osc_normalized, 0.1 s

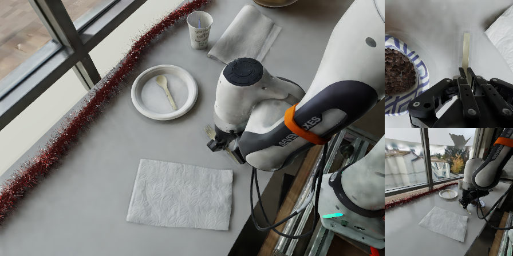R 343 48 28, -1 -1 -100, 28 96 -1, 10. Camera 260 346 735, 25 -37 -90, -84 -55 0

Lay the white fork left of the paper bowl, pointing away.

[0.002, 0.002, -0.006, 0.000, 0.000, 0.000, 1.00]
